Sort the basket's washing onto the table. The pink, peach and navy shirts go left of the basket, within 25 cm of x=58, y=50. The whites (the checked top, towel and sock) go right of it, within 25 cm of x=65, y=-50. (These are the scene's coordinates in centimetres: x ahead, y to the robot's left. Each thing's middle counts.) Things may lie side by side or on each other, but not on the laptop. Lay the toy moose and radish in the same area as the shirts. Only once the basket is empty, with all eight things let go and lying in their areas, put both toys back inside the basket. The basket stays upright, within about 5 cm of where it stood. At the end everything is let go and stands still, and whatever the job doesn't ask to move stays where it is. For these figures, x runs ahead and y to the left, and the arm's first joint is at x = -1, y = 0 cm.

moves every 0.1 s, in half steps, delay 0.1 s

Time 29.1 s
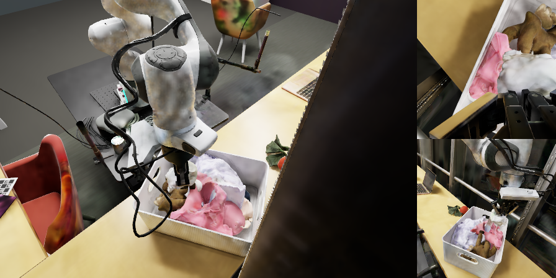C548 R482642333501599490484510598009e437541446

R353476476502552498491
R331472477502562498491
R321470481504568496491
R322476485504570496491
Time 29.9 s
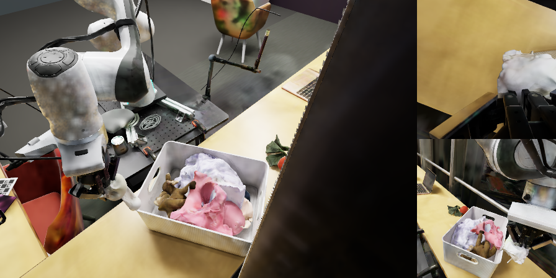C548 R431638323493599490544512589009e428540444

R422622488502540494491
R444660484500528496491
R457684483500520496491
R463694483500514496491
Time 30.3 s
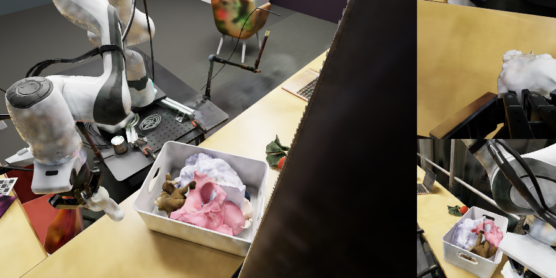C548 R419657322492599492558512581009e427545438

R465696483500510496491
R469688481500506496491
R471680481
R481656479
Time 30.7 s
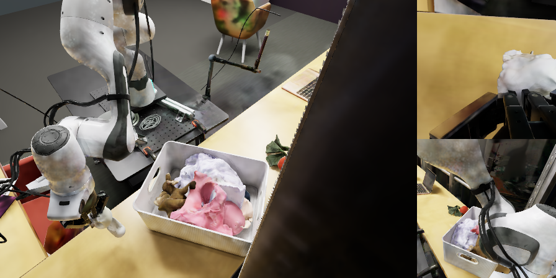C548 R414685323490599492562512577009e429556427

R487634478500498494491
R497596476498496494491
R503566474498496492491
R505538476498496492491
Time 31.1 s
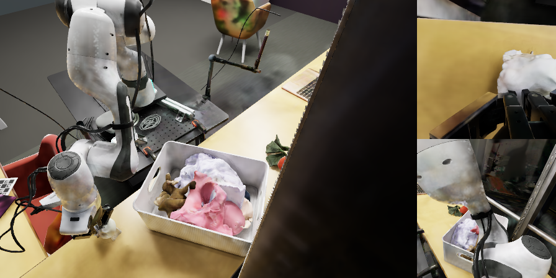C548 R411702322490599492562512578009e429565420

R507520478498498492491
R505510482500498494491
R504508484500498494491
R504510486500498494491
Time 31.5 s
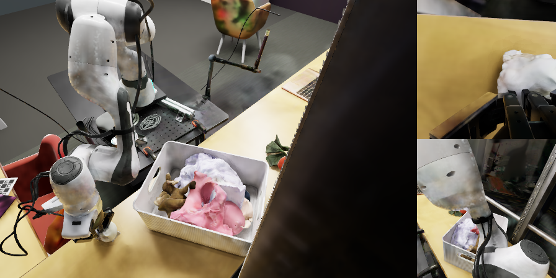C548 R411703321490599492562512578009e428567419

R504512490500498494491
R504512490500498494491
R502510492500498494491
R500508492
